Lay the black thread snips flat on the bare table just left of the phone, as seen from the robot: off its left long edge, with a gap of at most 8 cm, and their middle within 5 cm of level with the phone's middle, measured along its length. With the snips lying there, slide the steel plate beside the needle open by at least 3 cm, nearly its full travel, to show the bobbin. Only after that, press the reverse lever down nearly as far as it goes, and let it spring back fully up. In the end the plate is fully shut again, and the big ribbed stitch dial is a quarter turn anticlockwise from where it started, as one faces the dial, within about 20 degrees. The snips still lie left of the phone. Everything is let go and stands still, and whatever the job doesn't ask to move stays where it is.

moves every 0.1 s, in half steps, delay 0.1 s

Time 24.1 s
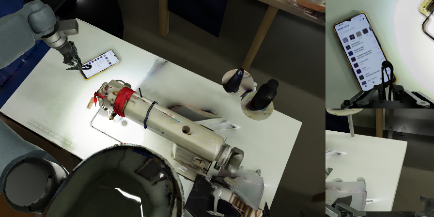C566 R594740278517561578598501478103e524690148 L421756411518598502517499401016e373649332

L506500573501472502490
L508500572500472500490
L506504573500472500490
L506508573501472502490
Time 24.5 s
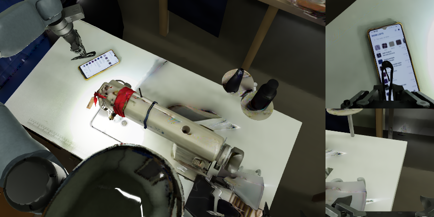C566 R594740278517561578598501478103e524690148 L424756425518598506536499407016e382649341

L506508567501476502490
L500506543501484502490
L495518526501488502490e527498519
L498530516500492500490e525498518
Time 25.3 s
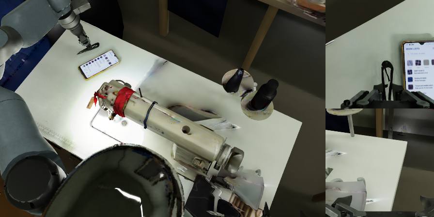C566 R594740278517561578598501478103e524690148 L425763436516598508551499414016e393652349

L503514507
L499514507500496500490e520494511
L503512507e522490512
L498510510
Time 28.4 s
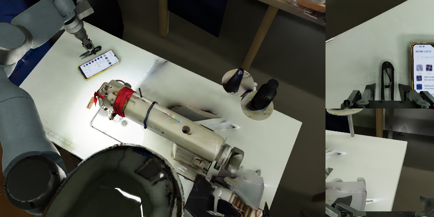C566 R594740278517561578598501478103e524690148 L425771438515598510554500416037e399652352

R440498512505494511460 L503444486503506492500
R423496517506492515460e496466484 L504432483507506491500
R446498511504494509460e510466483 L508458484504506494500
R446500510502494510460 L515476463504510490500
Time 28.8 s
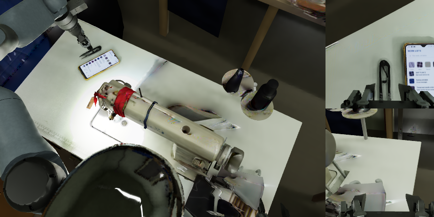C566 R582740280509559580598509482050e522686146 L425760436520597512551500414037e389647346

R434498512503494514460 L515484442507514484500e436482451
R424496514504492516465e499472487 L512484430508514482500e426488435
R446498510504494509478e512470486 L520488449505512487500
R447500509504494509493 L519498447504510488463
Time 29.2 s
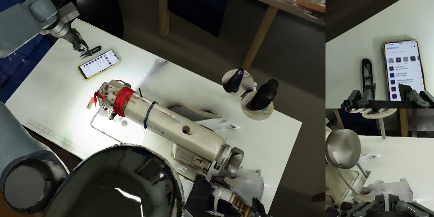C566 R571739282502558582598517486003e522682145 L426757427530594515545500411037e379645338

R434498512503494514500 L519502436507512484463
R424496516506492515500 L514506423507512484475
R446496511505494511500e510482492 L516504444504510490494
R447500509502496510500e514482492 L519504447504510488500
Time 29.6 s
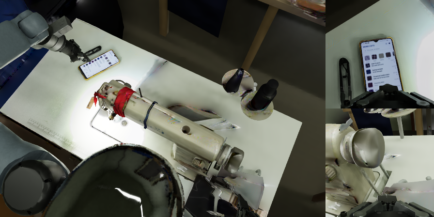C566 R558739285493554584596526491000e522679143 L429757413541590516538500407000e368648325

R434498512503494512500 L518502439505510487500
R422496515506492515500 L512508424504510488500
R448498511504494509500 L516502446502508490500
R447498509504494509500 L515502446502508490500
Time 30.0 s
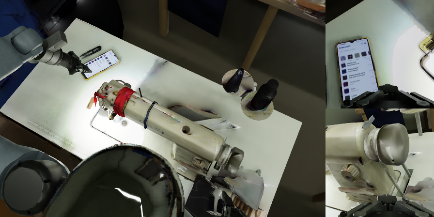C566 R547739287486552584594533496000e523677143 L431758403548586517533500405000e363651316

R436496513505494513500 L515502436504508488500
R424496514504494516500 L514506423502508488500
R448498511504494509500e510500498 L514506445500508494500
R479496507e514498498 L516506446500506494500
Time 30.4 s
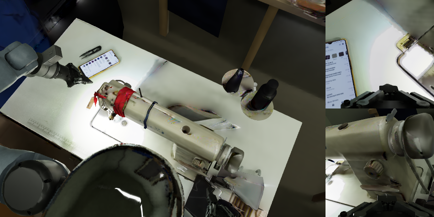C566 R535739289478548585591541501000e523677143 L433758391555582516528500404000e358654305

L515508436501506493500
L512512424501506493500
L514506445500504496500
L518514460
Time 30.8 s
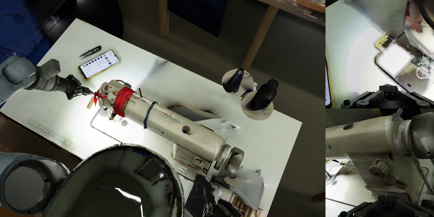C566 R533738290477547585591541502000e524677143 L435760378559579515525500403000e355656297

L521522472
L518526471499502498500
L516520476
L512516482
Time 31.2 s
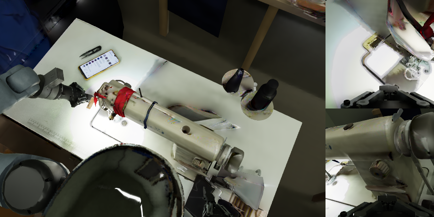C566 R533738290477547585591541502000e525677142 L439763374560579515525500403000e355656295

L511512485
Re512496497 L510512487
Re512496497 L508512488
L508510488
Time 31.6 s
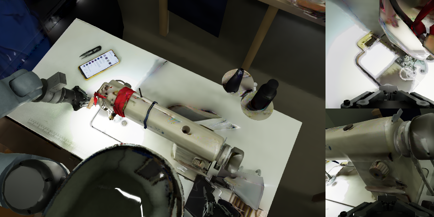C566 R533738290477547585591541502000e525677142 L440765372560579515524500403000e355656296

L507510486
L508510488
L505506491
L502502495e499506498
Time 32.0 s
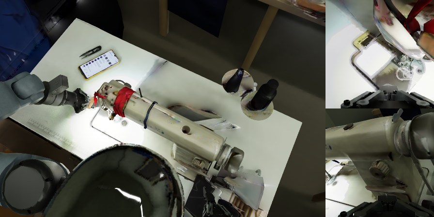C566 R533738290477547585591541502000e526677142 L441767371560579515524500403000e355656296

L500502496
L500502496
hold
hold
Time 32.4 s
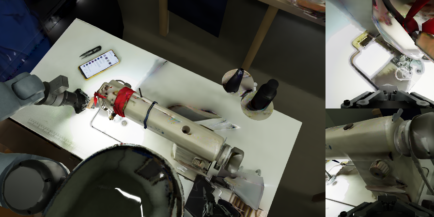C566 R533738290477547585591541502000e526677142 L442767371560579515524500403000e355656296

L504504498
L507510497
L506508500
L504508500
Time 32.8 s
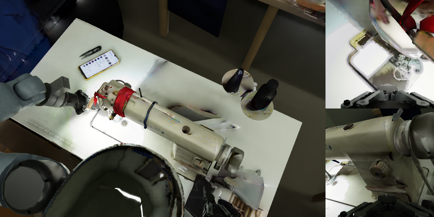C566 R533738290477547585591541502000e526677142 L442768370560579514524500403000e356656297

L503510503
L503510501
L501510502
L499512503
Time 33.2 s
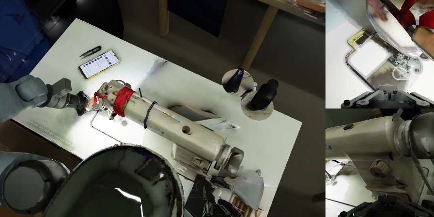C566 R533738290477547585591541502000e526677142 L443770369560579514524500403000e356656299

L499510503
L497512503
L500500500
L500500500500500500500
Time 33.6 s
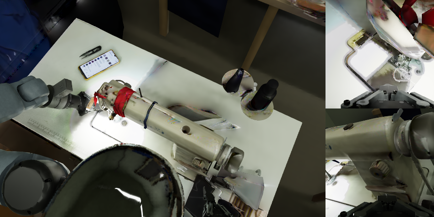C566 R533738290477547585591541502000e526677142 L444771370560578515524500403000e357655301

hold
hold
L499502503
L499504503
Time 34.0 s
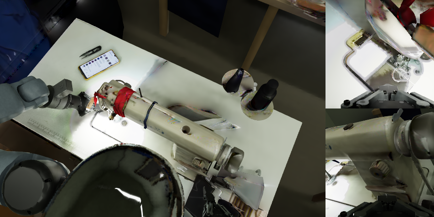C566 R533738290477547585591541502000e526677142 L444771370561578515523500403000e357655301

L484504509
L467504516
L473504513
L475504513
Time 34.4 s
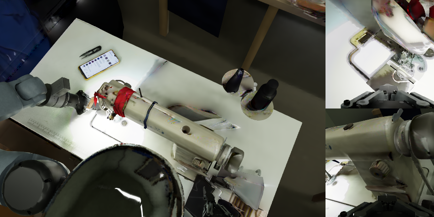C566 R533738290477547585591541502000e526677142 L442771371561578514523500403000e357655301

L473504513
L471504514
L480504508
L482504508
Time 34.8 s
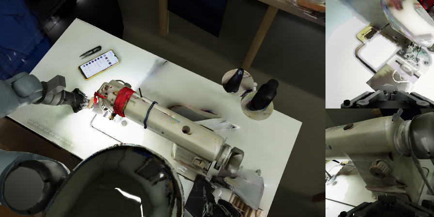C566 R533738290477547585591541502000e526677142 L438771373561578514523500403000e357656301

L482504508
L482504508
L482504508
L482504508
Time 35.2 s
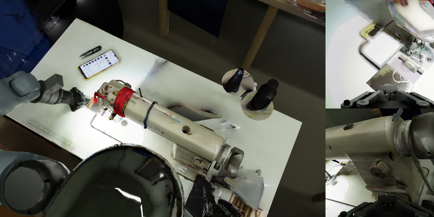C566 R533738290477547585591541502000e526677142 L436771374561578514523500403000e357656301

L483504507
L488504503
L490504502
L492504501
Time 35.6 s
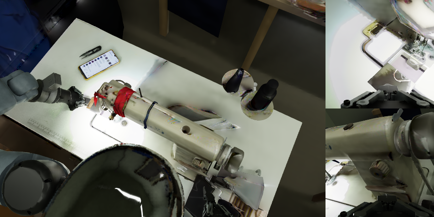C566 R533738290477547585591541502000e526678143 L435771375561578515523500403000e357656301

L492504501
L494504500
L494504500
L494504500
L494504500
R488514524 L494504500
R477526549 L494504500
R481518543 L494504500
R482518544 L494504500
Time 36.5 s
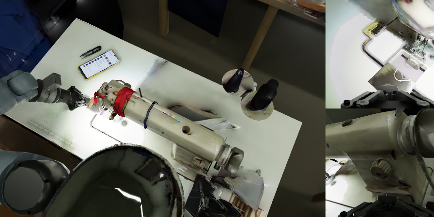C566 R530742296477547585591542502000e527686146 L435771375561578515523500403000e357656301

R478528552 L494504500
R481520543e517552530 L494504500
R488516533e521540524 L494504500
R489518535 L494504500
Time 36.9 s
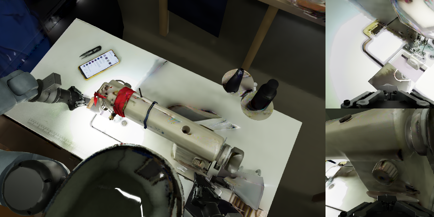C566 R527746304477547585591541502000e529696151 L435771375561578515523500403000e357656301

R493512525 L494504500
R498514510 L494504500
R501524502e518504501 L494504500
R501526502e520504502 L494504500
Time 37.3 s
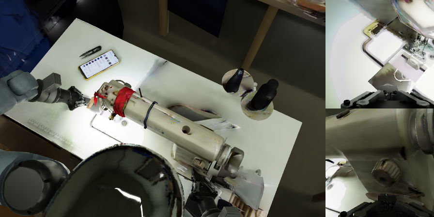C566 R526749307477547585591541502000e530700154 L435771375561578515523500403000e357656301

R500524500 L494504500
R502520499 L494504500
R502514499 L494504500
R503512501 L494504500
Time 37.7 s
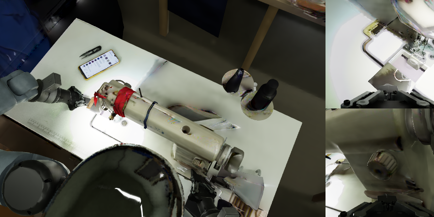C566 R525753307477547585591542502000e533701154 L435771375561578515523500403000e357656301

R503514501 L494504500
R502516499e516502502 L494504500
R502516499e518500501 L496504500
R502514499 L496504500
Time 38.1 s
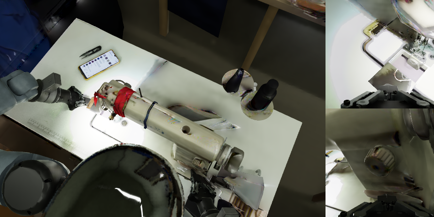C566 R525755307477547585591542502000e534701154 L435771375561578515523500403000e357656301

R503510501 L496504500
R503506501 L496504500
R504506500 L494504500
R504506500 L494504500
R504506500 L496504500
R504506500 L496504500
R504506500 L496504500
R504506500 L496504500
R506490500 L496504500
R506474498 L496504500
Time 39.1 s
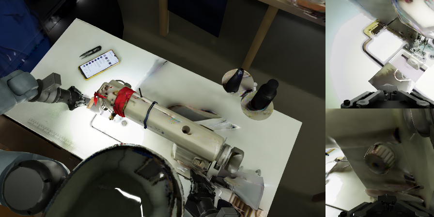C566 R525755307476547585591542502000e535701154 L435771375561578515523500403000e357656301

R504462500 L496504500
R505460502 L496504500
R511460478499500507500 L496504500
R513458453496498517500e529440464 L496504500
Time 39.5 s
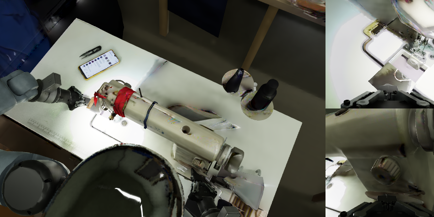C566 R525749306476547585590543502000e536699153 L435771375561578515523500403000e357656301

R511472463493496525540e543460478 L508504492
R505482485493494531540 L520504485
R506488498492494534540 L528504480
R508494499491494532529e561508516 L529504477
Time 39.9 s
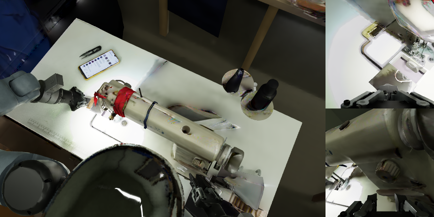C566 R526743300462544581577564502039e544693151 L438771374561578515524501403000e357656301

R507492501491494532517e576504516 L528504478
R508498499491492532508 L526504479
R507498501492494534500 L521504483
R508498503490494534500e559504523 L517504484
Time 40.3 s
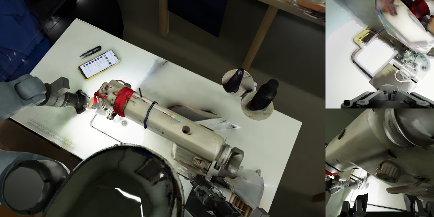C566 R526741300447537576558582501056e555695154 L443771372561578515524501403000e357656301

R506496504490494534500e575496525 L512504486
R505500502491492532500 L510504487
R503500501492494534500 L509500490
R503498503490494534500e580482532 L507496491
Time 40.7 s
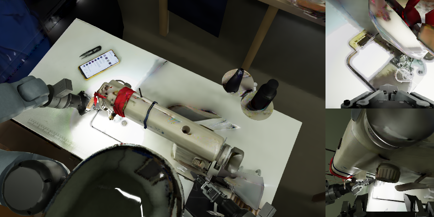C566 R526739301436526572535594497056e567695160 L444771371561578516524501403000e356656300

R500500500490492534500e590476539 L498478494498502501540
R503500501492492534500 L490460502499500498540
R503504501495496519500 L475450517501500497540
R505504502e544474518 L465456519500500500525
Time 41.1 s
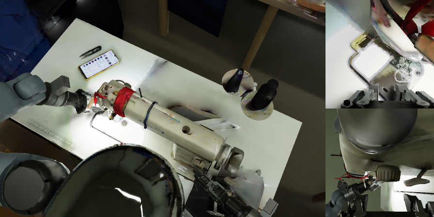C566 R526739301428515568514599493056e580692166 L442765371561578514523500403039e355657296

Re550464516 L461462525500498500512
L478478515502500499505
L481484512
Re532474515 L482480508
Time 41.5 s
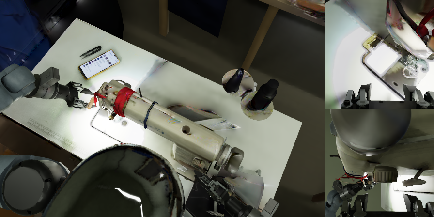C566 R526739301428515568514599493056e585688168 L436760374560578515524500403051e354658291

Re548462521 L479480513
L485484511
L488488507
Re534470520 L491490504
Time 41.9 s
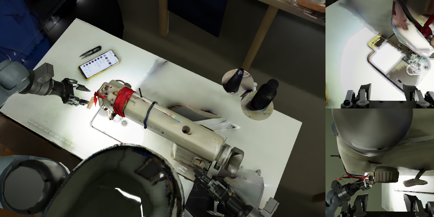C566 R526739301428515568514599493056e590685171 L432756376561578515523501403052e354658290

Re542464524 L493492503
L493492503
L491490504
L492490506
